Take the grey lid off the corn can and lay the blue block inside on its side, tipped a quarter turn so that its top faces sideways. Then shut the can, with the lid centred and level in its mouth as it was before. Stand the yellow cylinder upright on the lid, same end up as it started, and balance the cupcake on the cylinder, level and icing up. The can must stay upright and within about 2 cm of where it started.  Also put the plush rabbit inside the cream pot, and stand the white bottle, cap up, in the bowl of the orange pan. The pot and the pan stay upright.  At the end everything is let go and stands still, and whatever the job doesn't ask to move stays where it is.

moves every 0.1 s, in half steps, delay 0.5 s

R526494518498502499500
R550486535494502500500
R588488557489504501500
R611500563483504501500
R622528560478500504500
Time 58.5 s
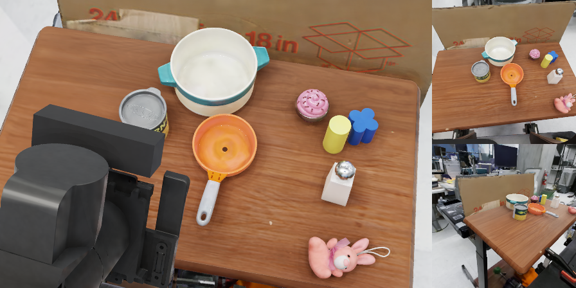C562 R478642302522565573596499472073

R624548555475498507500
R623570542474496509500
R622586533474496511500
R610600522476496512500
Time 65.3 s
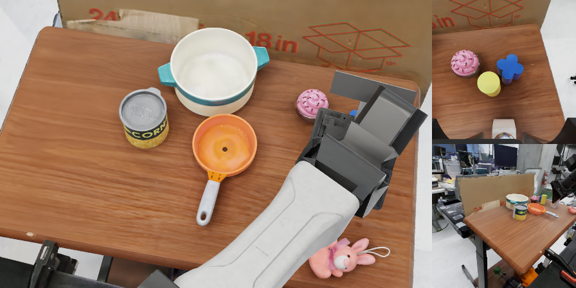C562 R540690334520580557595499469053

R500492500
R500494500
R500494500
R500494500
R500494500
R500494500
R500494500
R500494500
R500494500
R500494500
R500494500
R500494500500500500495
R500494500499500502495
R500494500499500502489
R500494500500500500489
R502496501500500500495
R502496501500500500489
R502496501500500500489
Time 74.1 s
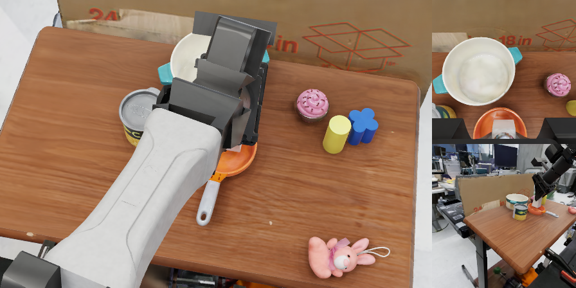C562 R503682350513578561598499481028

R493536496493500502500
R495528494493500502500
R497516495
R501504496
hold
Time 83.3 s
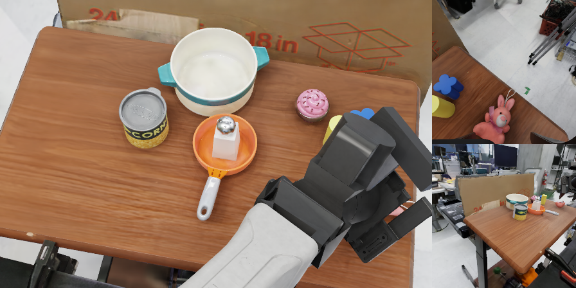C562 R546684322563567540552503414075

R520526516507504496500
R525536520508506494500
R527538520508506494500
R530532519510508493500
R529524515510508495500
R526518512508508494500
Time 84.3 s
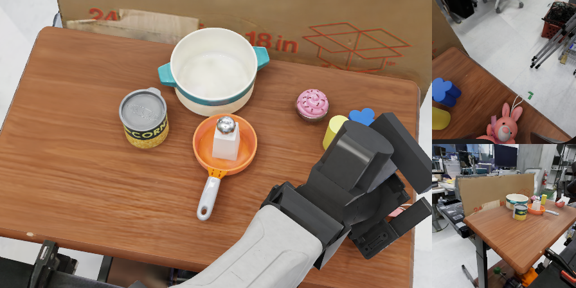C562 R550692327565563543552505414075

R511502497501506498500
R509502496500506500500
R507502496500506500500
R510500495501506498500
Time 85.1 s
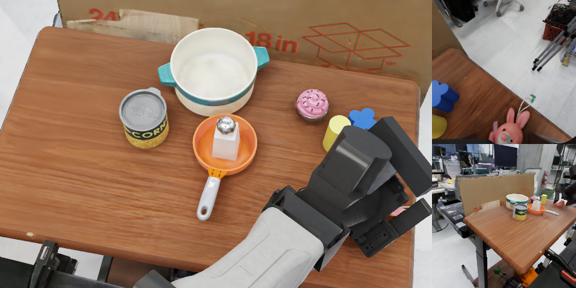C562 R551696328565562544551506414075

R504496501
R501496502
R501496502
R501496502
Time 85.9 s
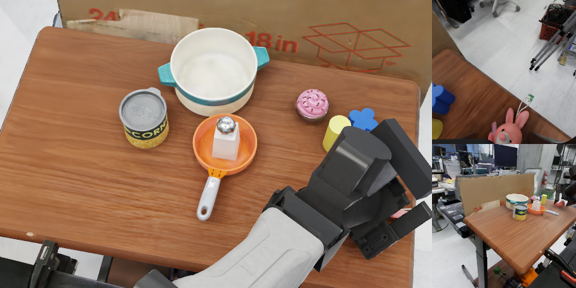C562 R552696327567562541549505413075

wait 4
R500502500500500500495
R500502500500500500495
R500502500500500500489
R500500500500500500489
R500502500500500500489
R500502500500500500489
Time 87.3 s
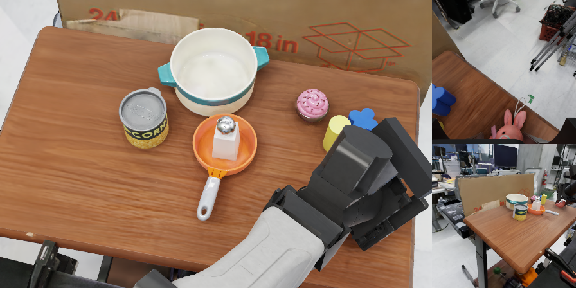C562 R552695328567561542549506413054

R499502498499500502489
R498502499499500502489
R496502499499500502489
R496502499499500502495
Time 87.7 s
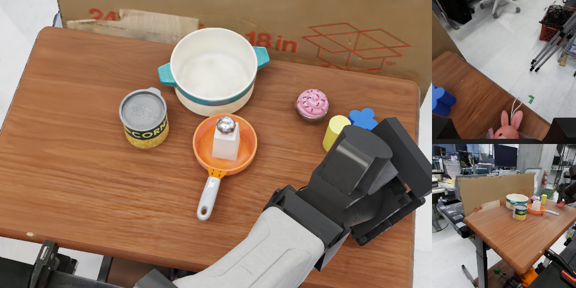C562 R552695328567561542549506413029

R499502498499500502495
R499486498500498500495
R496468499502498499505
R489440503505496497500
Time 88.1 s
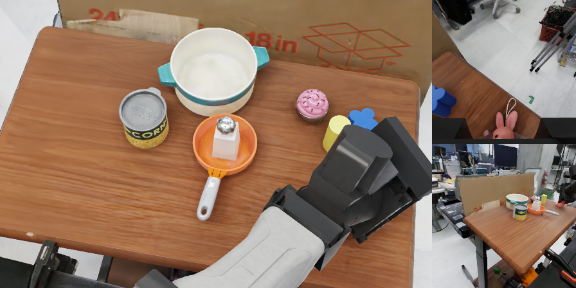C562 R552695328567561542549506413026

R481412509506492495500
R462380531506484493500
R452354551509476490500
R425344587510462488500
R404350603507454490500
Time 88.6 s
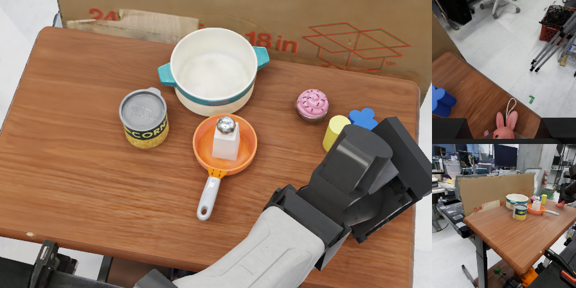C562 R552695328567561542549506413025

R384372606502448492500
R376394599497444495500
R366418588493442496500
R362436583489442495500
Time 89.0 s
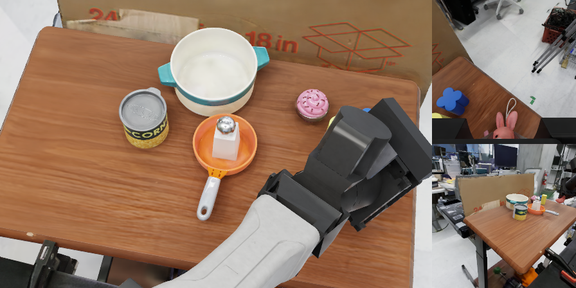C562 R549684331566560545553506415025

R359468576487444496500
R357498571482444497500
R374530553480452498500
R394544542480458498500
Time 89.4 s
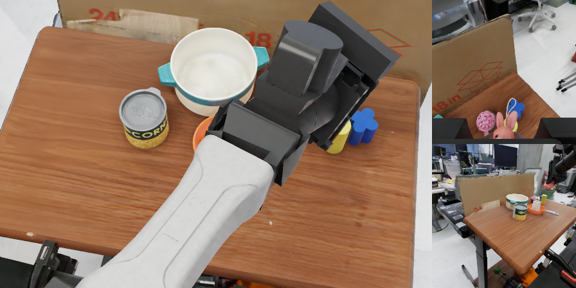C562 R529662353552554566576507435025

R428552525484470499500
R455550520488478499500
R475548514492486498500
R488544513496490499500
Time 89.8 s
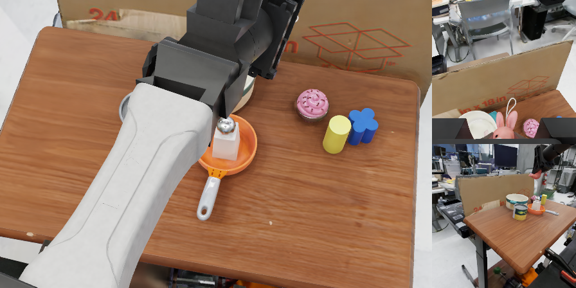C562 R507654368534554577591503458025

R494536513499494498500
R498534514
R499532512
R497532512
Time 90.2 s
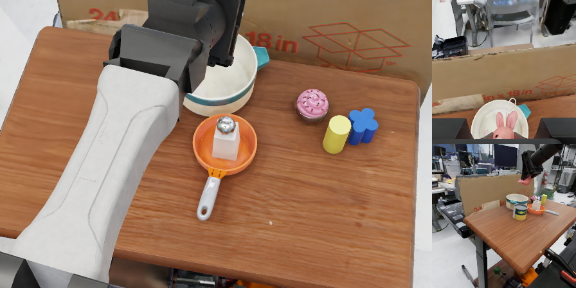C562 R498662372524559577595501469025

R497528510
R497522510
R496516507
R496512505
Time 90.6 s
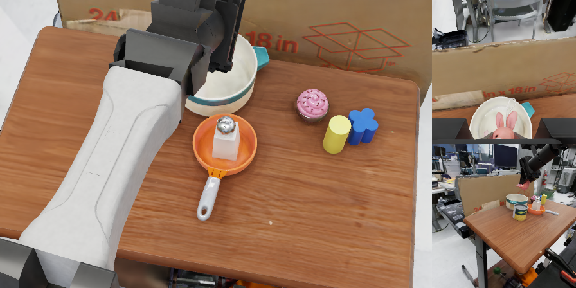C562 R497667373523561576595501470025

R494512505
R495512503
R495512503
R495510503
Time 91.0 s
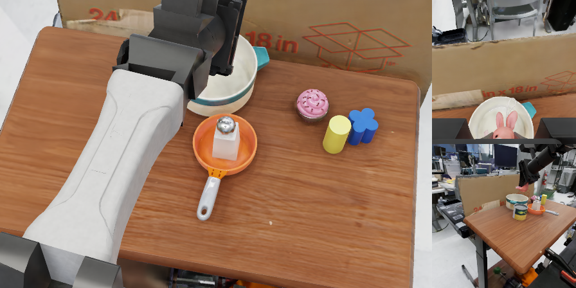C562 R498669373523561576595501470025

R495502503
R496498505
hold
hold
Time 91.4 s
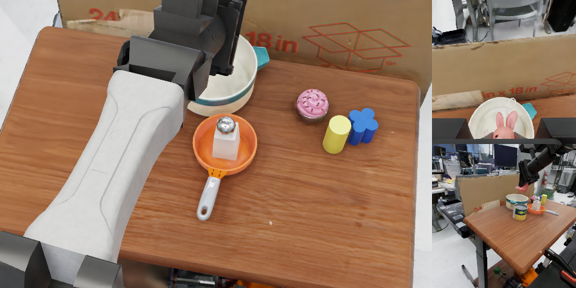C562 R498670373523561576595500470025

hold
hold
R500512506
R498528514500498500500
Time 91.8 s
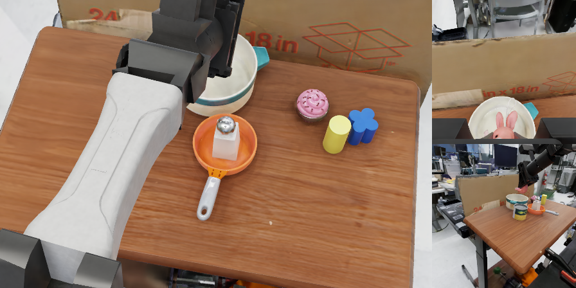C562 R497671374523560576596500471025

R499548518
R497562518498498501500
R496560513495498503500
R498556508493500502500
R499544504495500503500
R501532504498500501500
R500520506
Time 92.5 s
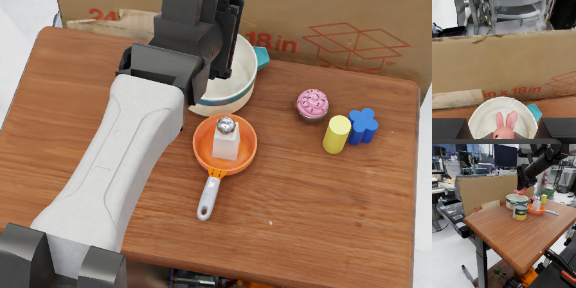C562 R497677376522560576596500472025

R501518504498500501500
R499518504
R499518502
R499506502498500499514
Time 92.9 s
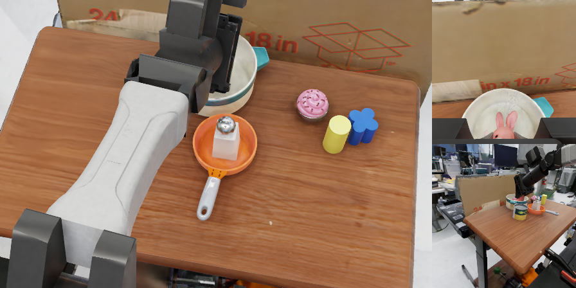C562 R497686376521564574596500473025

R499494502500500500514
R501490504502500501509
R501492502
R501490502
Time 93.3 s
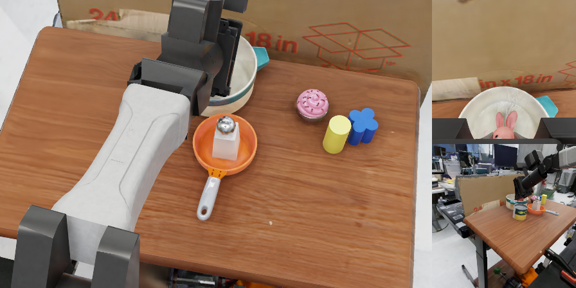C562 R497689376521565573596500473025

R501492502
R501492502
R501492502
R501494502
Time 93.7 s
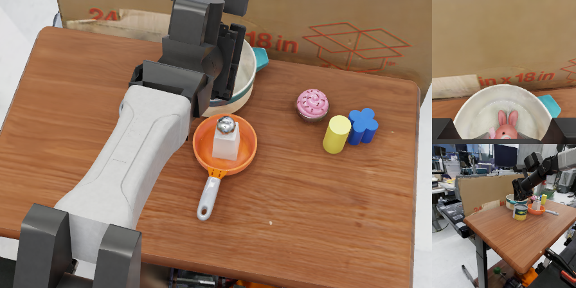C562 R497690376521565573596500473038

hold
hold
R499506496
R499506496
R499506496
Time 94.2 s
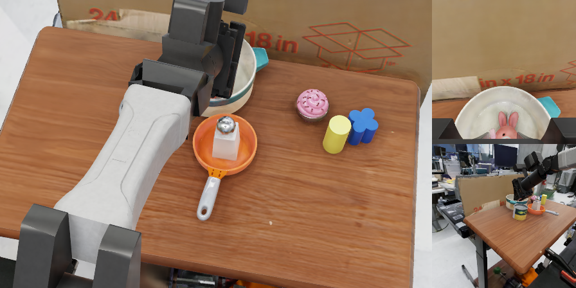C562 R497689377521565574596500473038

R499506496
R499506496
R499504496
R499504498
R499504498
R501504498
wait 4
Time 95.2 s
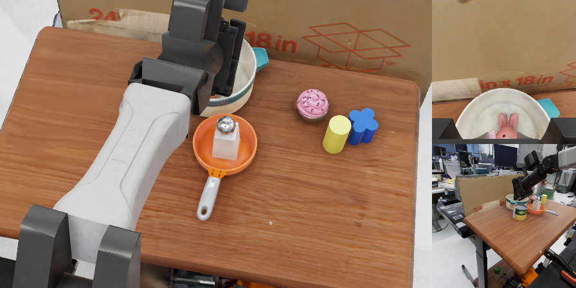C562 R497689377521565573596500473038

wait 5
R501486498502500499500
R501468498
R501440498509500496500
R501404502514500496500
R495372496516500494500
R488340492519498493500
R470326473514496496500
R455332456507494498500
R433366429491492502537
R421404406478490504537
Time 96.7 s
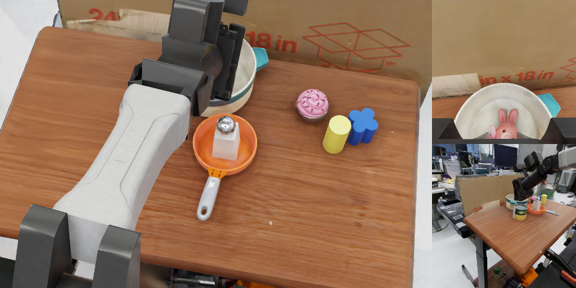C562 R496689375520566572596500473038

R417446391465488506524
R419472379458488507500
R433492387460490507500
R442502398465492506500
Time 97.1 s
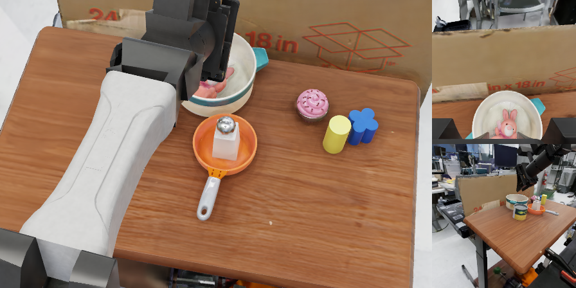C562 R492668371519564575597500475051

R460506430476494503500
R470508458485494502500
R482504484494496500500
R489502501
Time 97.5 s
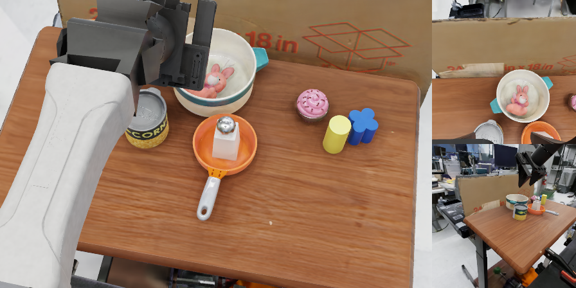C562 R480663359513575565598500480075

R493506508
R496514513
R497512518
R498510522507498498500
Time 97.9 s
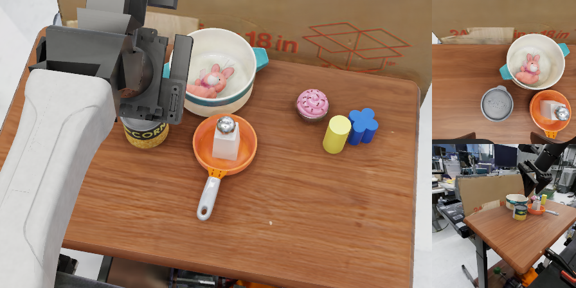C562 R474669348509585552599500483075

R496506522507498498500
R497504518
R496500515
R498498514
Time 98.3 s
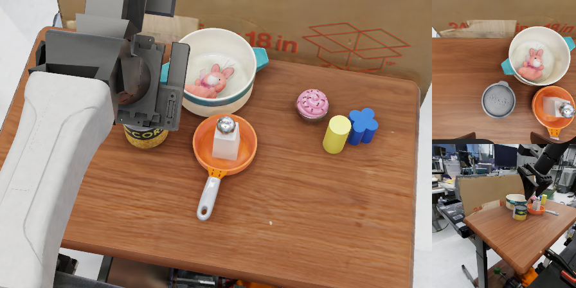C562 R473672347508586550599500484075

R498496514
R498494514
R498494514
R498496514
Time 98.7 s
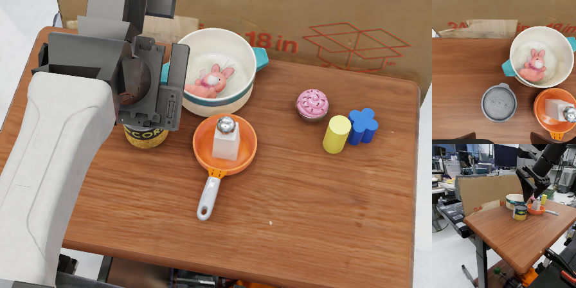C562 R473674348508586550599500484075

R499496512
R500496508
R501498504
hold
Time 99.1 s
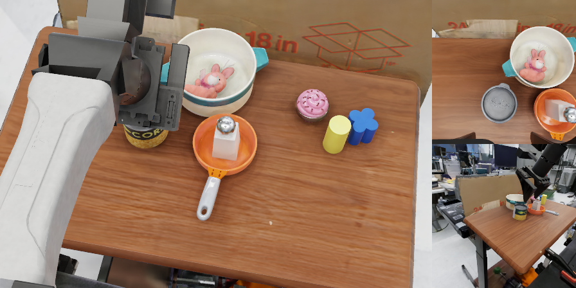C562 R473674349508586550599500484075

hold
hold
R500508506
R500516515
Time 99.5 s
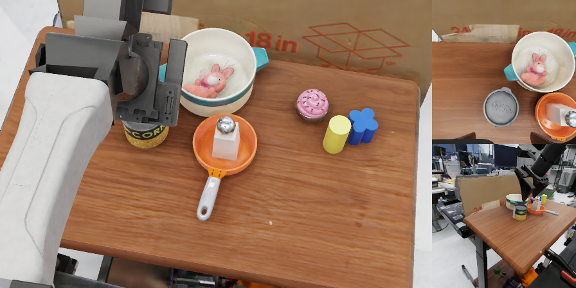C562 R473673350508585552599500485075

R501528525504498499500
R501528534506498500500
R501522540511498499500
R502520538511498499500
R501518532509498498500
R501516525507498498500
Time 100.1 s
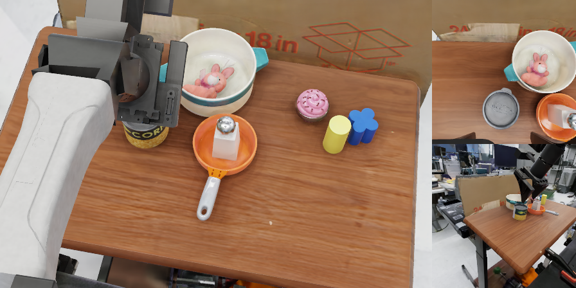C562 R473676351508586551599500485075

R499514516
R499514510501498498500
R498512506
R499510504
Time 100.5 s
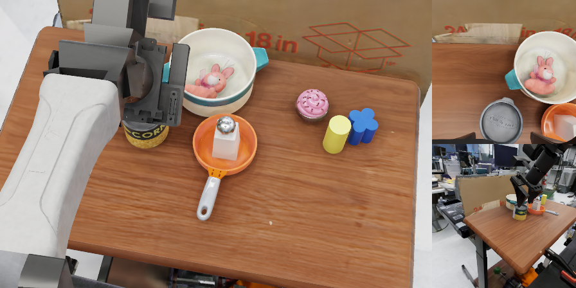C562 R473682355508584553599500485075

R501500504
R501492504
R501490504
R501490504
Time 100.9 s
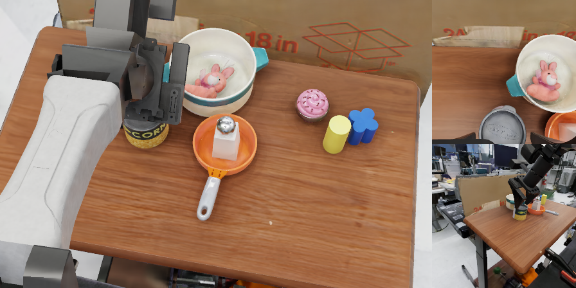C562 R473685357508584554599500485075

R501490504
R501490504
R501492504
R501492504
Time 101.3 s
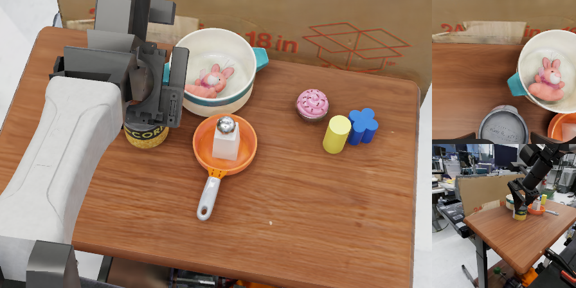C562 R473686357508584553599500486075

R501492504
R501492504
R501494502
hold
hold
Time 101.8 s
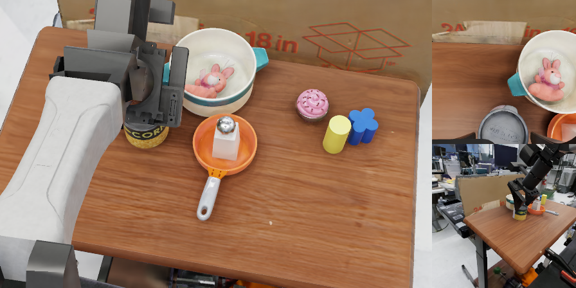C562 R473686357508584553599500486075

hold
R500498500499502502495
R500498500499502502495
R500498500499502502495
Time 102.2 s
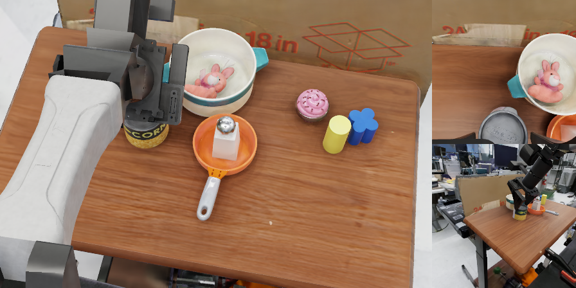C562 R473686358508584554599500486075

R499504496498500501495
R500506494498500501495
R500506494498502501495
R500506494498502501495
R502506494498502501495
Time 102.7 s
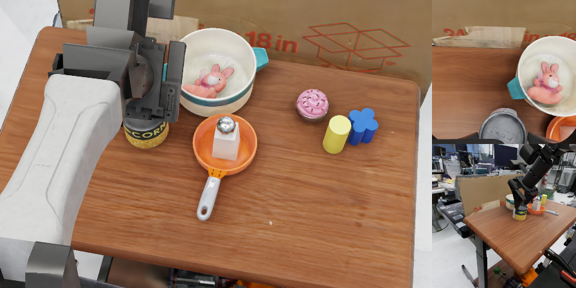C562 R473685358508583555599500486068

R500496494500500500507
R502484494
R500468494504500499500
R502450494509500498500
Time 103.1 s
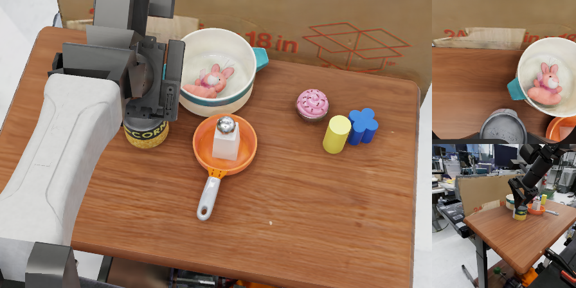C562 R473684358508583555599500486064

R500430492511500499500
R499412487515500498500
R496408472515500498500
R492416456515500498500
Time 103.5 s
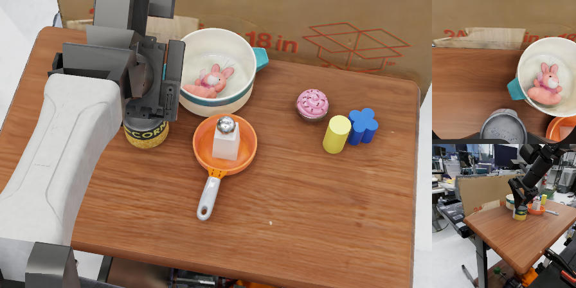C562 R473684358508583555599500486064

R486446433511500499500
R483470422509500498500
R482504418506500500500
R482524424506498500500
R485540446507498498500
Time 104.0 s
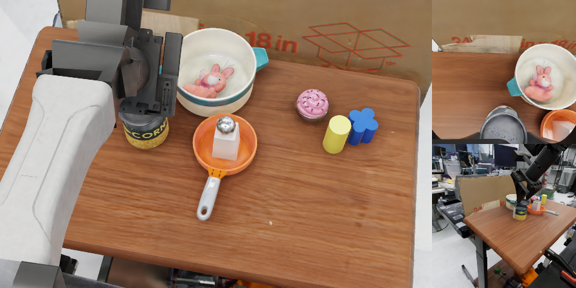C562 R473676355508581558599500486064

R488546463509498498500
R491544487511498499500
R493538502513498498500
R497524518515498498500
